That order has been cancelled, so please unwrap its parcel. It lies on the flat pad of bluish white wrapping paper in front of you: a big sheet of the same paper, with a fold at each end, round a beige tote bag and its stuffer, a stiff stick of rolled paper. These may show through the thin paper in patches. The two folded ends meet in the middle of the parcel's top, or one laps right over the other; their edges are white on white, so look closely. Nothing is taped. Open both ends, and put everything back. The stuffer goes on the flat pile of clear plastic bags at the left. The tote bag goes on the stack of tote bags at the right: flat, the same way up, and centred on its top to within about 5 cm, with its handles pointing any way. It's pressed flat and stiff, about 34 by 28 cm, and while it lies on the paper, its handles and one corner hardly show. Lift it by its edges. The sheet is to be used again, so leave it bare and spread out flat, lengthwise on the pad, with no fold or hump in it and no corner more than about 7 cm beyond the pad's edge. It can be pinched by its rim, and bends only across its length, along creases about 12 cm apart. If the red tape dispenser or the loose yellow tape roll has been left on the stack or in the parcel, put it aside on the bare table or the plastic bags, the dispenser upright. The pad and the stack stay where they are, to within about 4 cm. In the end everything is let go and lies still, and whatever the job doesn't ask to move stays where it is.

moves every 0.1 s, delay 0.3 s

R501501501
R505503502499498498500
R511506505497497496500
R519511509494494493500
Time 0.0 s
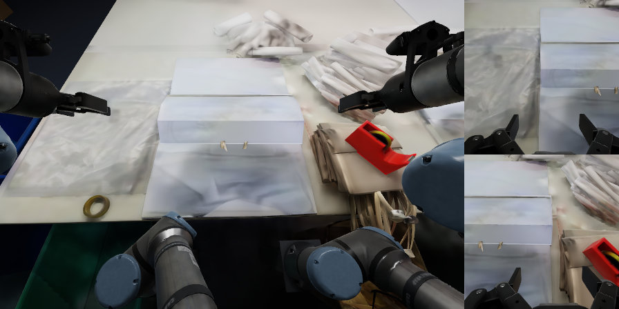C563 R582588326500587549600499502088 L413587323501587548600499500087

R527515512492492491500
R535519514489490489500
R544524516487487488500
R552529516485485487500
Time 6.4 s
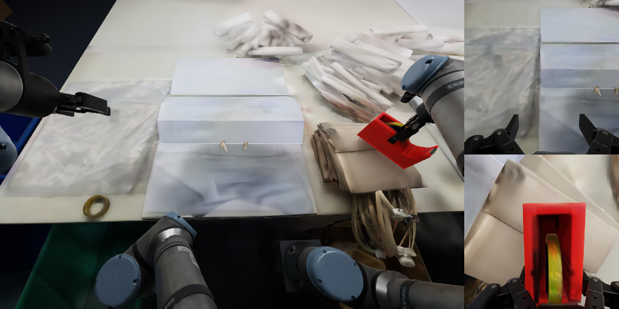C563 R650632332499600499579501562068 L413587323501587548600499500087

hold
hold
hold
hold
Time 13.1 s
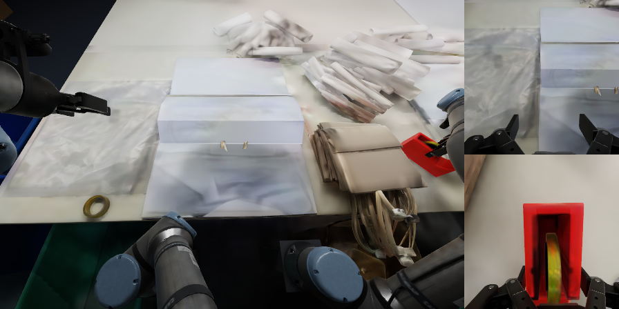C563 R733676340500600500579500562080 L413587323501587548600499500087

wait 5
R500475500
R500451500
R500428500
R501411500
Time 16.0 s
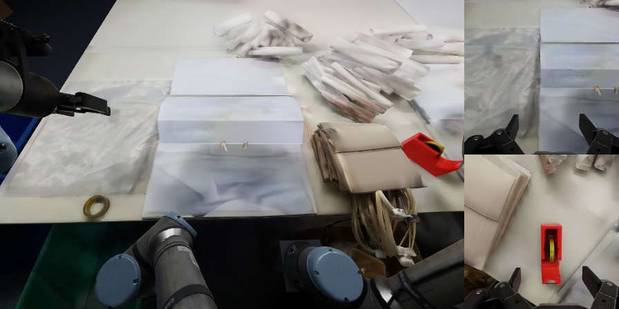C563 R724626345500600500579500562088 L413587323501587548600499500087

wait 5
R495502509
R480509532500495500500
R455519568500490500500
R422533608500483500500
R430530595500484500500
R399540621500479500500
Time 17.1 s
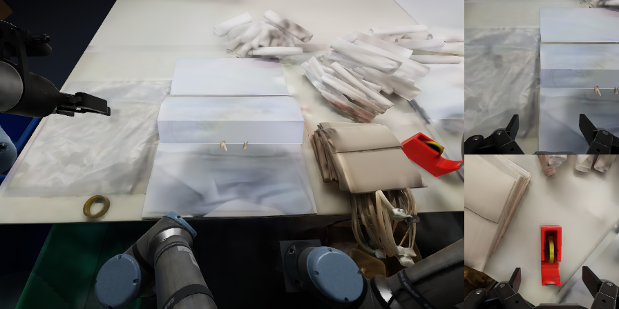C563 R723627348500600500578500563088 L413587323501587548600499500087

R420531591500484500500
R383542615500479500500
R406533588500483500500
R427525565500488500500
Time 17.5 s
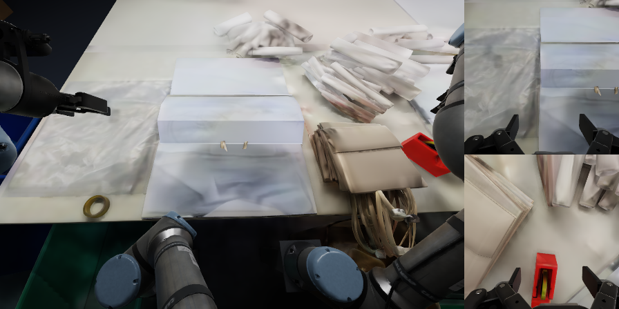C563 R705634372500600500569500573088 L413587323501587548600499500087

R390535584500482500500
R412528565500486500500
R357543591500478500500
R383535571500483500500
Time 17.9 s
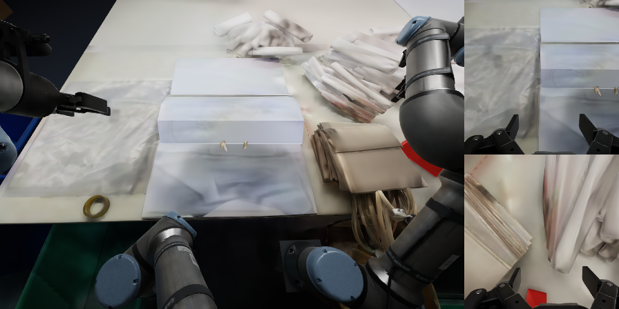C563 R683642395500600500557500582088 L413587323501587548600499500087

R409527552499487500500
R370537562499482500500
R397529546499486500500
R345542559500479500500
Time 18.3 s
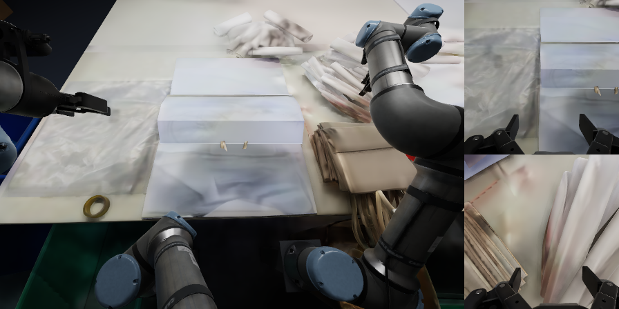C563 R656650414500600500545500589088 L413587323501587548600499500087

R375533545500483500500
R405526532500487500500
R374533532500483500500
R402526522500487500500
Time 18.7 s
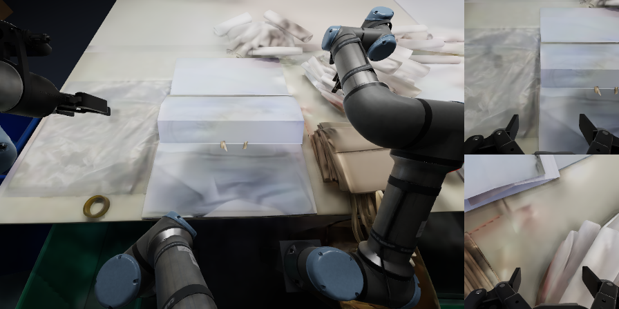C563 R628657427500600500532500595088 L413587323501587548600499500087

R364535524500483500500
R393528517500487500500
R374533514500484500500
R376532509500485500500
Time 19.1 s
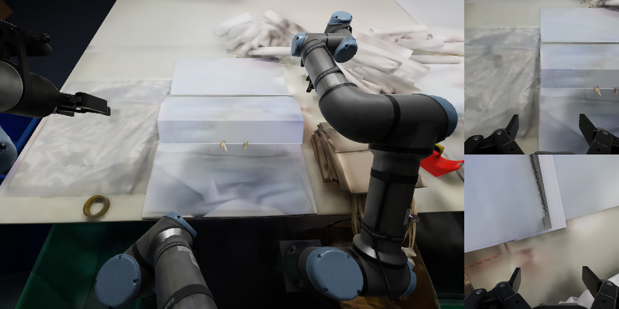C563 R601664435500600500520500598088 L413587323501587548600499500087

R403526505500488500500
R421521502500490500500
R450514500500494500500
R470509500500496500500
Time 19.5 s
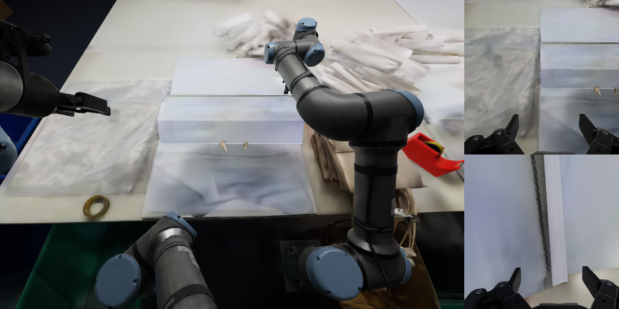C563 R572671439500600500508500600088 L413587323501587548600499500087

R484506500
R492504500
R496503500
R498502500
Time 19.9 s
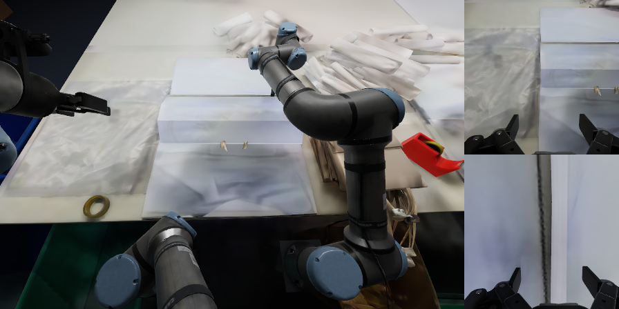C563 R558675440500600500501500600088 L413587323501587548600499500087

hold
hold
hold
hold
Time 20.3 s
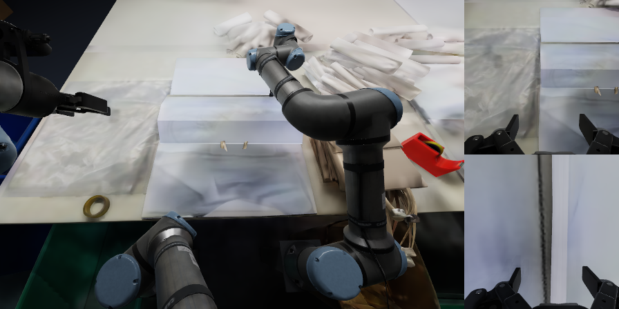C563 R556675440500600500500500600088 L413587323501587548600499500087

hold
hold
R501500500500500500460
R501501500500500500460
R501502500500500500460
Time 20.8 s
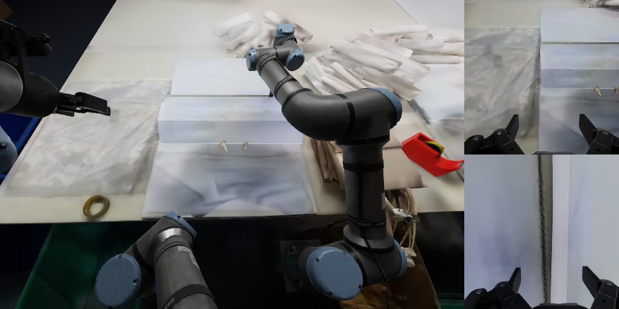C563 R556676440500600500500500600088 L413587323501587548600499500087

R501503500
R501504500500500500460
R501505500500500500473
R501505499499500500482
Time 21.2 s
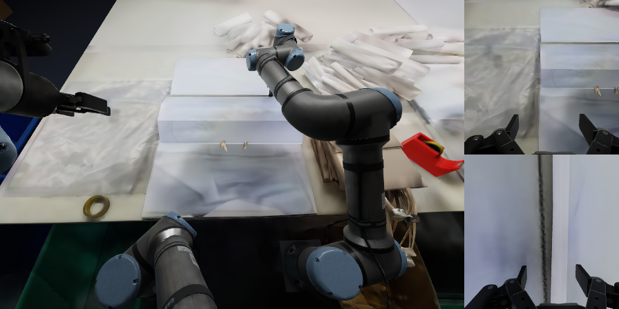C563 R556676440500600500500500600065 L413587323501587548600499500087

R501505499500500500482
R501505499500501500495
R501505499
R501505500
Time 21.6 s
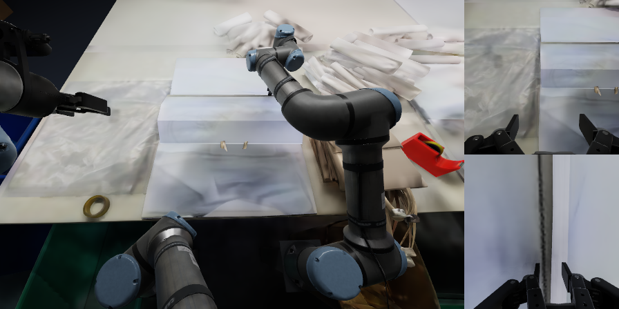C563 R556677440500600500500500600033 L413587323501587548600499500087

R501505500
R501504500
R501505500
R501505499
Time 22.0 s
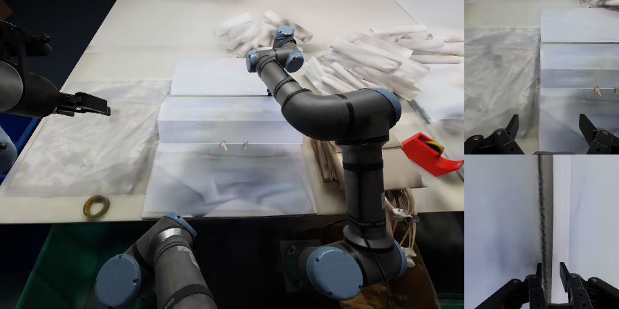C563 R556678440500600500501500600030 L413587323501587548600499500087

R501505499
R501505499
R501505500
R501505500
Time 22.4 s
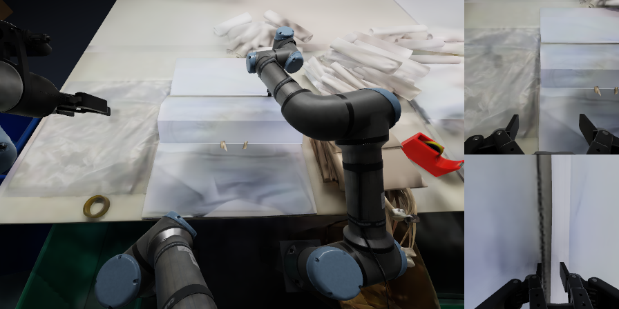C563 R556679440500600500501500600030 L413587323501587548600499500087

R501505500
R501505500
R501505499
R501506499
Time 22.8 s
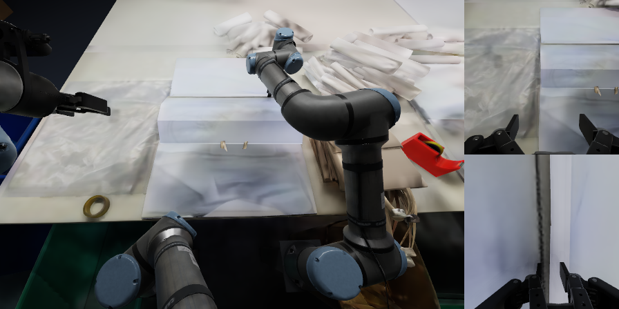C563 R556679440500600500501500600030 L413587323501587548600499500087

R501506499
R501506499
R500500500
hold
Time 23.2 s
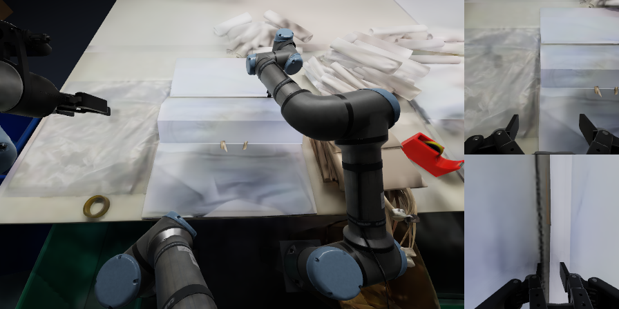C563 R556680440500600501501499600030 L413587323501587548600499500087

hold
hold
R500500500500500500470
R500501500500500500470
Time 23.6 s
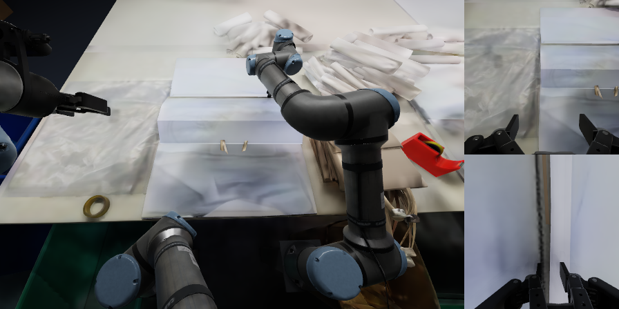C563 R556681440500600501501499600030 L413587323501587548600499500087

R500501500500500500470
hold
R500501500500500500485
R500500500500500500492
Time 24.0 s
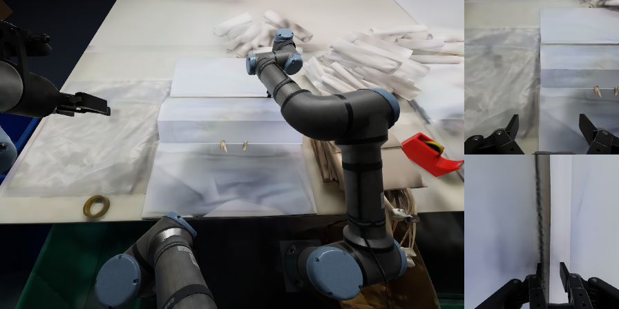C563 R556680440500600500501500600023 L413587323501587548600499500087

R500500500500500500492
R500500500500500500492
hold
hold
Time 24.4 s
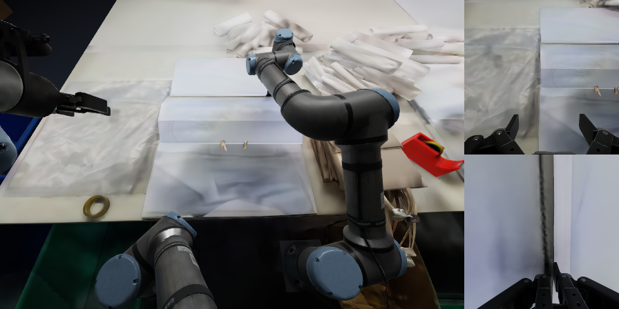C563 R556681440500600500501500600009 L413587323501587548600499500087

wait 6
R500476502
R500452504
R500429501
R500412497
R500427496
R500425488
R500423482
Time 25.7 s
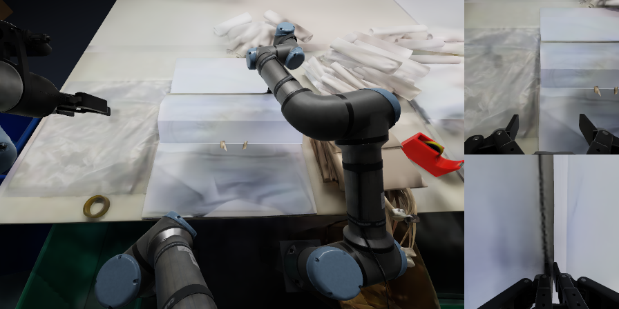C563 R556672440500600500501500600009 L413587323501587548600499500087

R500419470
R500435474
R500434466
R500436457
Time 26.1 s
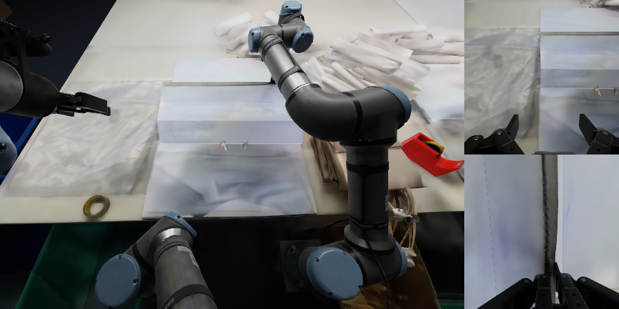C563 R556655438500600500501500600009 L413587323501587548600499500087

R500433447
R500434435
R500450447
R500454440
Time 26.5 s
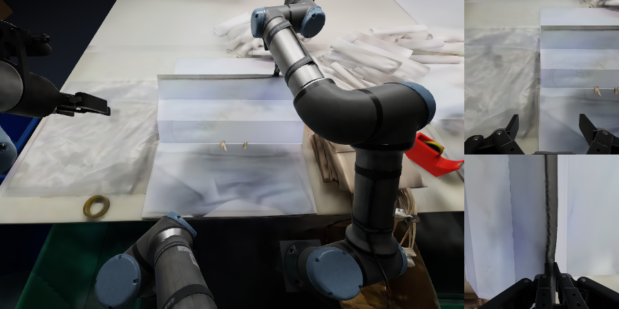C563 R556638430500600500501500600009 L413587323501587548600499500087

R500456435
R500454427
R500451420
R500462437
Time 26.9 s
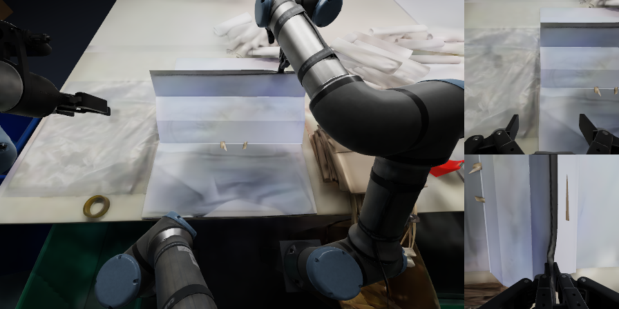C563 R556625416500600500501500600009 L413587323501587548600499500087

R500461435
R500470448
R500476456
R500481464
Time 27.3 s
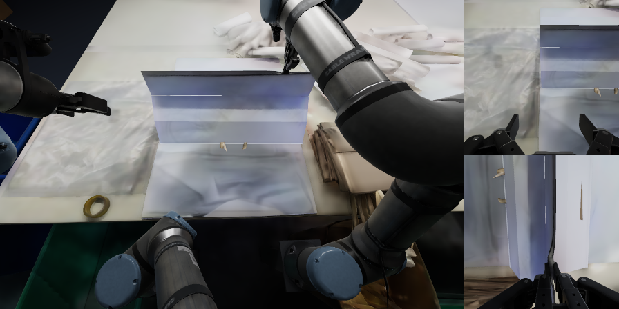C563 R556614399500600500501500600009 L413587323501587548600499500087

R500485470
R500487473
R500488475
R500489476
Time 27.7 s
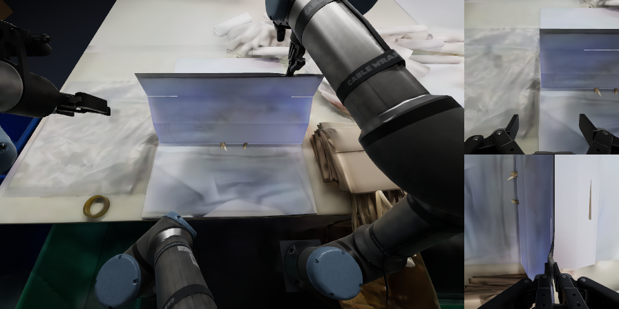C563 R556608388500600500501500600009 L413587323501587548600499500087

R500489476
R500491480
R500492480
R500494479499499500492
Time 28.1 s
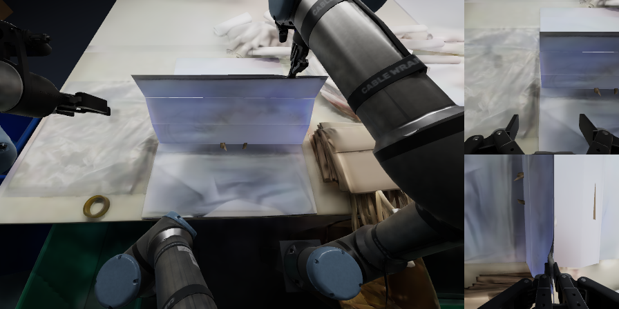C563 R556606382500600500501500600009 L413587323501587548600499500087

R500495477
R500495476
R500495475
R500495474
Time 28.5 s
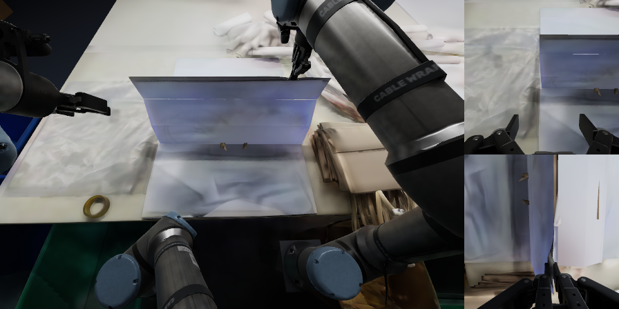C563 R556604378500600500501500600009 L413587323501587548600499500087

R500496474
R500496474499500500492
R500496479
R500497479
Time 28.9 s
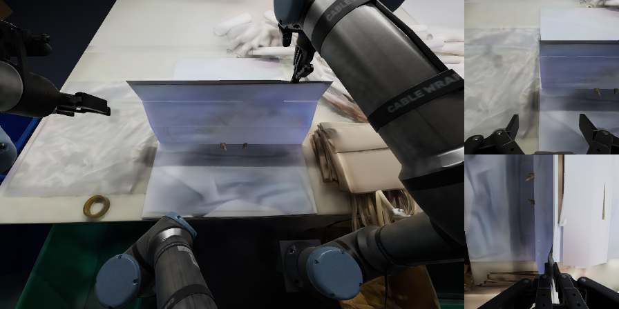C563 R556603372500600499500501600009 L413587323501587548600499500087

R500498479
R500499477
R500499475
R500499475499500500492
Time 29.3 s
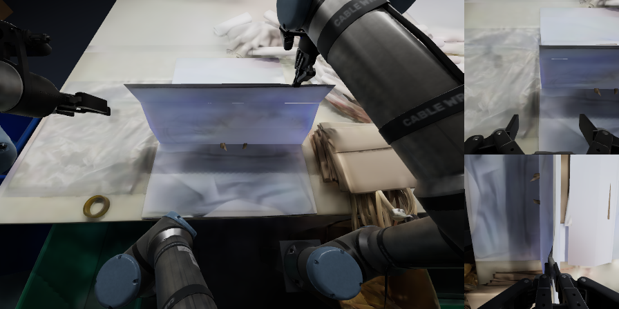C563 R556602367500600499500501600009 L413587323501587548600499500087

R500499475
R500499475
R500499474
R500499479
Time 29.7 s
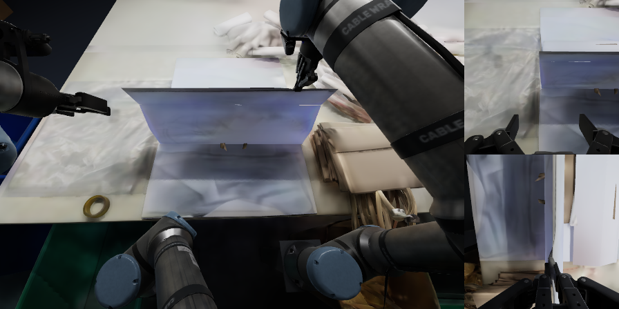C563 R556602361500600498500502600009 L413587323501587548600499500087

R500500479499500500492
R499501478
R499502477
R500503475
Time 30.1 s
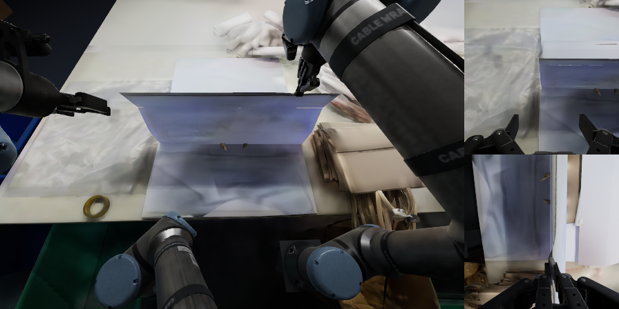C563 R556602356500600497500503600009 L413587323501587548600499500087

R500503475499500500492
R500503475
R500503475
R500503474498500500492
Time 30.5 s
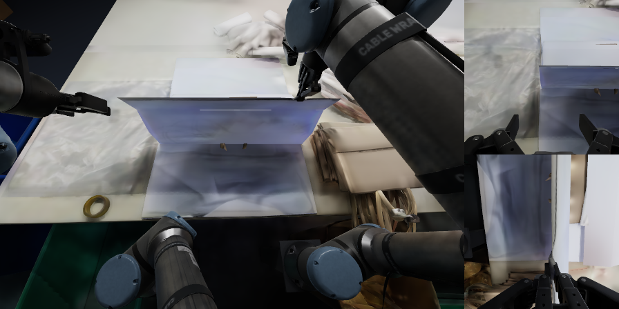C563 R556603350500600497500503600009 L413587323501587548600499500087

R500502479
R500503479
R500504479
R500505478
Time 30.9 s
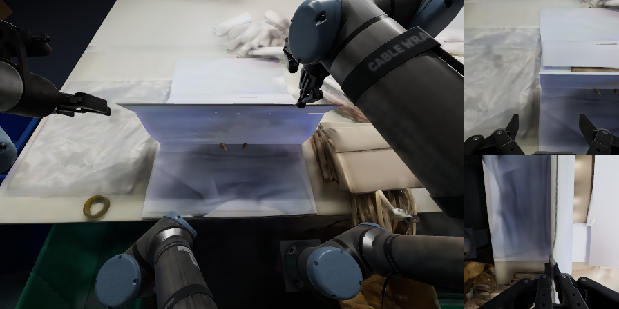C563 R556604345500600496501504600009 L413587323501587548600499500087

R500506477
R500507476499500500492
R500507476
R500507476
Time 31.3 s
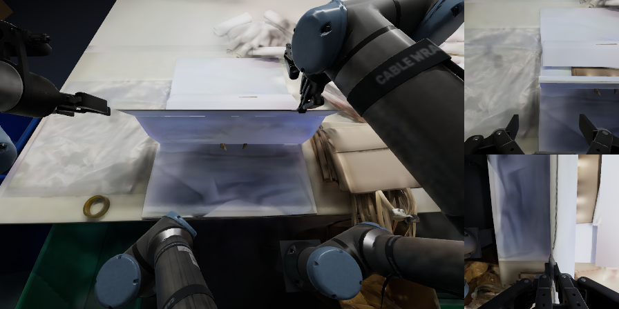C563 R556605340500600495501505600009 L413587323501587548600499500087

R500507475
R500505480
R500506480499500500492
R500507481
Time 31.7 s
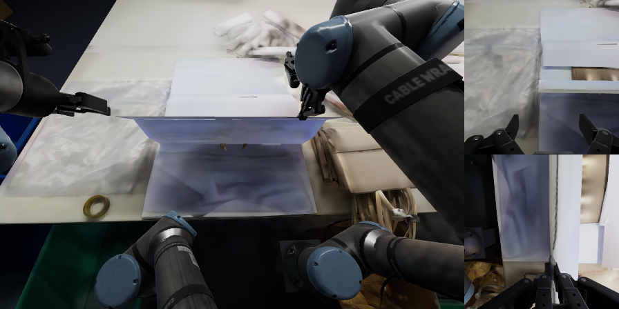C563 R556607334500600494501506600009 L413587323501587548600499500087

R500508479
R500509478
R500510477499500500492
R500510477
